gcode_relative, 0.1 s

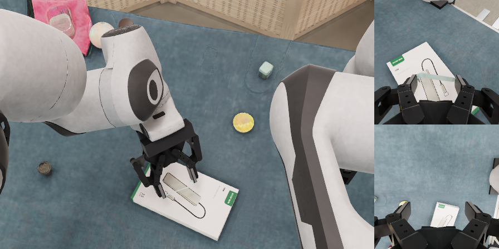R 324 -243 302, -3 0 -100, -100 -1 3, 85. L 288 2 83, -50 -37 -79, -63 78 4, 60. Camera 18 -69 1003, 40 7 -91, 18 -98 0

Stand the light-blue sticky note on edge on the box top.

T2 G91 G1 X0.7 Y0.5 Z-5.0 A0.1 B-0.1 C0.2 S49.9
